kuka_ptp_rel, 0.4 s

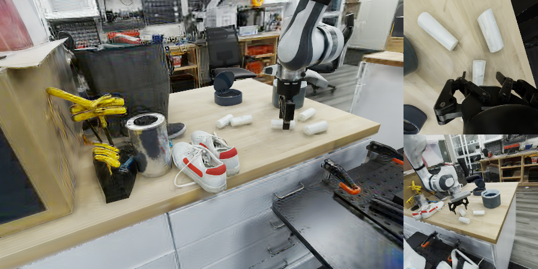R joints 4 16 0 -147 1 164 -54, 444 30 23, 0 0 -100, -83 56 0, 87. Camera -93 570 383, 82 -33 -48, -41 -91 -7

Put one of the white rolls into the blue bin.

PTP_REL {A1 0.14, A2 0.99, A3 -0.05, A4 0.07, A5 -0.16, A6 1.09, A7 0.51}
GRIP(47.6)
